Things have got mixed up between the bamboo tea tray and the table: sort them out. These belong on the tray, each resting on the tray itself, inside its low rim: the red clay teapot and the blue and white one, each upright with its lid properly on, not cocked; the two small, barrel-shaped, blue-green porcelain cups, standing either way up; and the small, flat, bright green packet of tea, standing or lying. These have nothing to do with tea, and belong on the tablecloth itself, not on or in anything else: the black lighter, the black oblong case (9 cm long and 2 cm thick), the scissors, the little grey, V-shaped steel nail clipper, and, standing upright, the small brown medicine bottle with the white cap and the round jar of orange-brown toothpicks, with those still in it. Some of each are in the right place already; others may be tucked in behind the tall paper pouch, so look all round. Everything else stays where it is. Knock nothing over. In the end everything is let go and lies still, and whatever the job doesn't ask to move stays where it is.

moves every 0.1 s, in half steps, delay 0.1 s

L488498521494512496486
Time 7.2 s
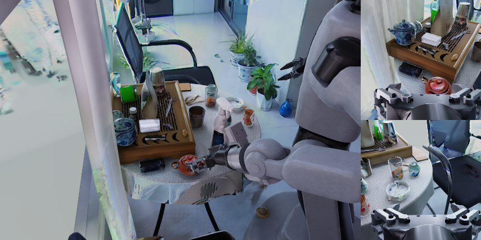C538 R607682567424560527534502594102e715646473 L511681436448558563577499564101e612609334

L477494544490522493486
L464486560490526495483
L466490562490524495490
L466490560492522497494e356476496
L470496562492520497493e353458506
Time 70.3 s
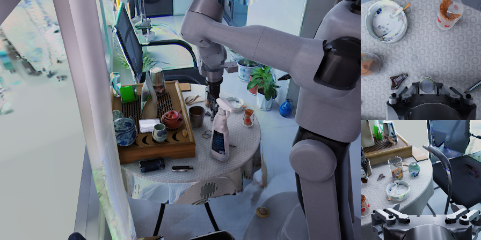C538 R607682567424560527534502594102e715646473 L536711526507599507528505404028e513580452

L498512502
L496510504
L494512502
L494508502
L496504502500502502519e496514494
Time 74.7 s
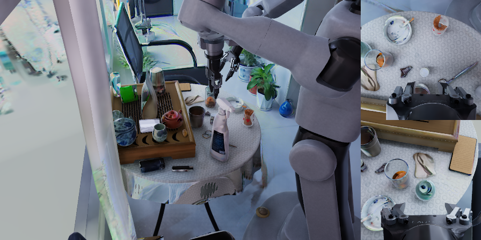C538 R546696584460590484464501593081e646571584 L534681524507600507528505404046e512565440

R488508501
R488506501502496498500
R488506499500494498500
R488504499
R492506501502496500500
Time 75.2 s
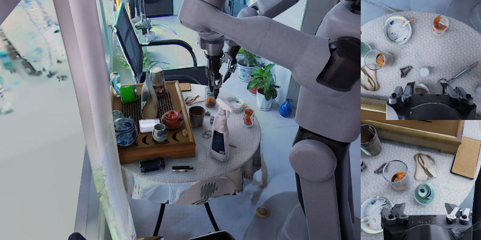C538 R543697584462591483461500592081e642572584 L534681524507600507528505404046e512565440

R494504498
hold
hold
hold
R488522493
R477544488
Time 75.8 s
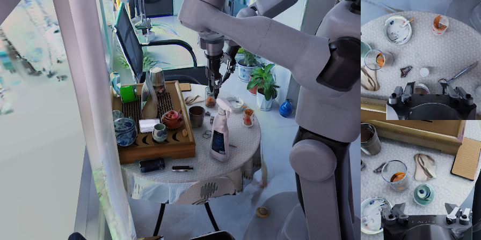C538 R542699584462591484460499592081e640573584 L534681524507600507528505404046e512565440

R485534489
R488530495
R484532497
R487538491
R492522495
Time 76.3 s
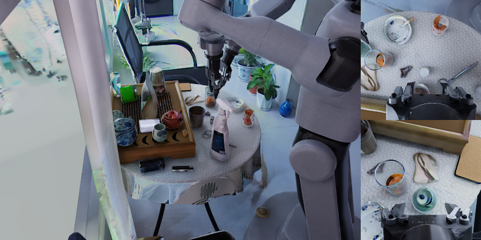C538 R538708581462591483459500591081e633578583 L534681524507600507528505404046e512565440

R492516497
R490516497
R492518495
R494514498
R494512500
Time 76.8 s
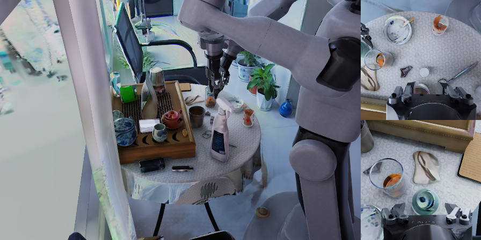C538 R536712580462591483459500591081e630581583 L534681524507600507528505404046e512565440

R494510498
R494510498
R494510498
R496508500
R498504500498502500460
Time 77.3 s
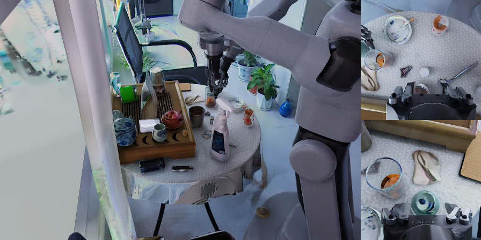C538 R535714580462591483459500591081e628583583 L534681524507600507528505404046e512565440

R498502500498502500460
R500500500500500500465
R500500498500500500481
R500500498500500500481
R500500498500500500481
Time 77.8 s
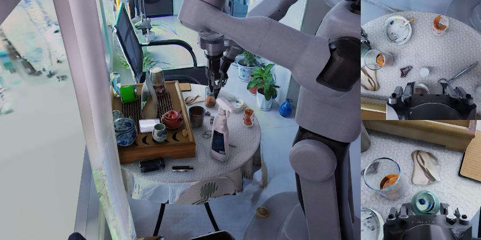C538 R535714580462591483460500592056e627582582 L534681524507600507528505404046e512565440

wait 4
R494464502
R486428503500498500490
R446412500500492502490
R416422494500488502490
R415444476502490502490
R432460471502494502490
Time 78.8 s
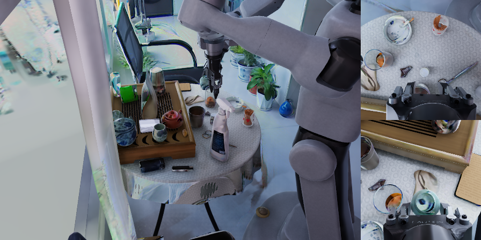C538 R522698576463591480454501589056e623576580 L534681524507600507528505404046e512565440

R447472462502494500490
R464480475
R462480471e481500491
R456484465
R444482446
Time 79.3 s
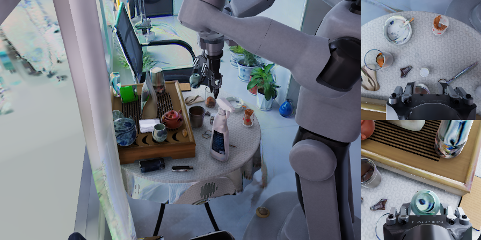C538 R510693566464591480451500587056e614575576 L534681524507600507528505404046e512565440

R464490465
R464492469500504502490
R456494463500506500490
R448492444498504500490e452494469
R462494467e464490475
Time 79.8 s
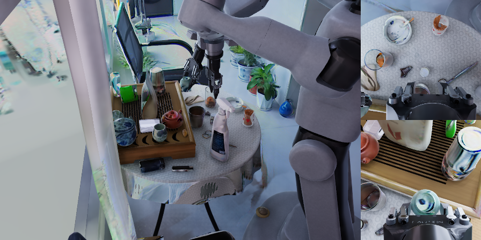C538 R501692555464591479454502589056e606575572 L534681524507600507528505404046e512565440

R466496476502504500490
R454496469502508500490
R449496452
R464500465500504502490
R475512484
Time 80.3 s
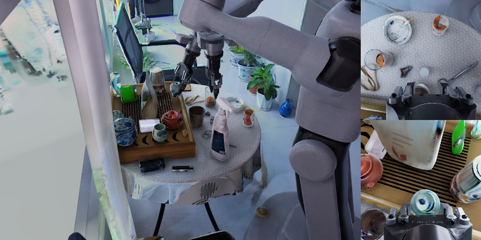C538 R491691546462591482458500591056e597576565 L534681524507600507528505404046e512565440

R483522485e475508480
R485524485500502500490e475508480
R488520495
R490514499
R490512495
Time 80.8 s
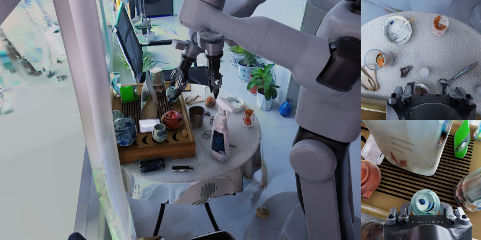C538 R488696543462591482459501591056e593578563 L534681524507600507528505404046e512565440

R490510497500502500490
R492510497
R492508497
R492506495
R494506498
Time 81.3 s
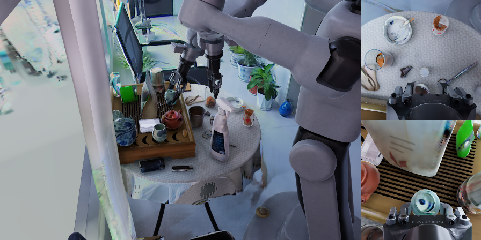C538 R487698542462591483459501591056e592580562 L534681524507600507528505404046e512565440

R496504500500502500517
R496500502500502500517
R498500500500502500515
R498500500500500500505
hold
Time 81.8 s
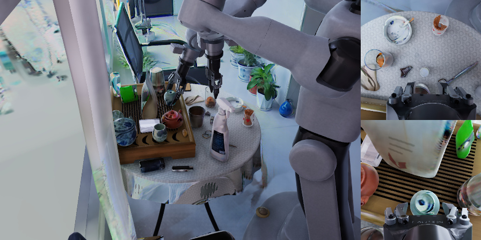C538 R486698541462591483460501592071e592580561 L534681524507600507528505404046e512565440

hold
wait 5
R514474507
R527448512
R542440525
R550452524
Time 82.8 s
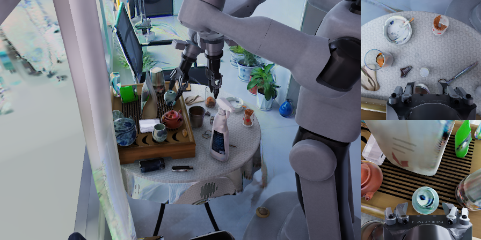C538 R491691544462591483460500592071e596576564 L534681524507600507528505404046e512565440

R553466520
R533478512
R525482512500500500530e516464499
R527486512500500500530e514462497
R527484516502500500522
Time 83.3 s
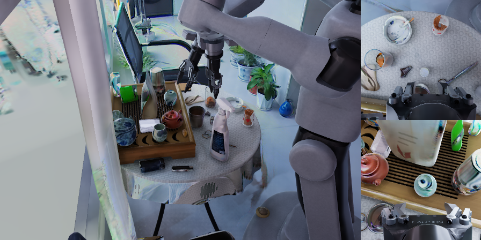C538 R500686548462591483460501592095e604568568 L534681524507600507528505404046e512565440

R523488510500500500506
R519490511
R515490509
R512490507e505476492
R510492507e501474490
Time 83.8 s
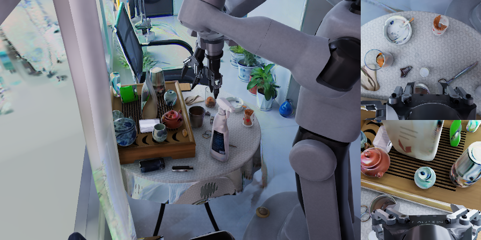C538 R505684549462591482460501592101e607563569 L534681524507600507528505404046e512565440

R510492507
R510494505
R510492505
R506494504
R502496502e500488494
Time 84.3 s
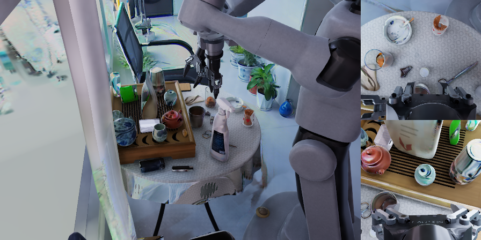C538 R507683550463591483460501592101e607560568 L534681524507600507528505404046e512565440

Re498490494
hold
hold
hold
hold
hold
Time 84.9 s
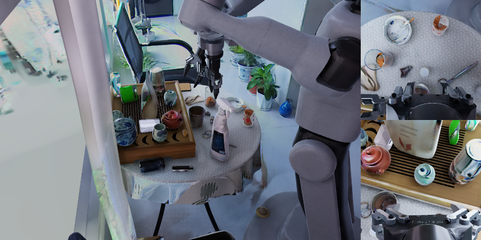C538 R507683550462591483460501592101e607559567 L534681524507600507528505404046e512565440

hold
hold
hold
hold
hold
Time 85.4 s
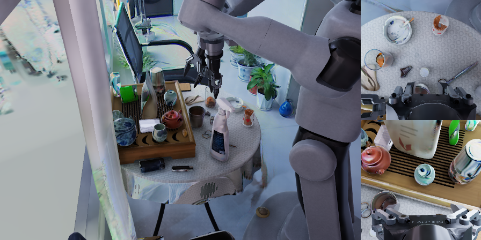C538 R507683551462591483460501592101e607559567 L534681524507600507528505404046e512565440

hold
hold
hold
hold
hold
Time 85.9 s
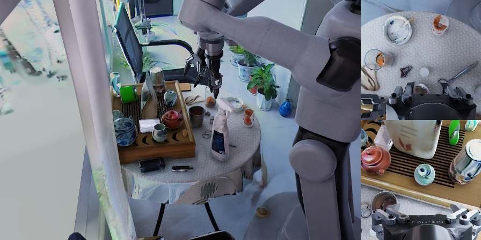C538 R507683551462591483460501592101e607559567 L534681524507600507528505404046e512565440

hold
hold
hold
hold
hold
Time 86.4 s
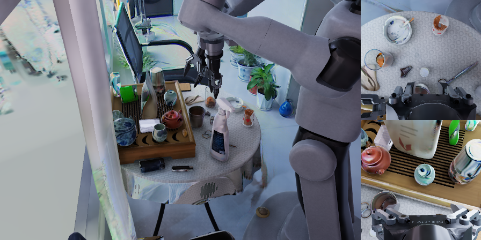C538 R507683551462591483460501592101e607559567 L534681524507600507528505404046e512565440

done
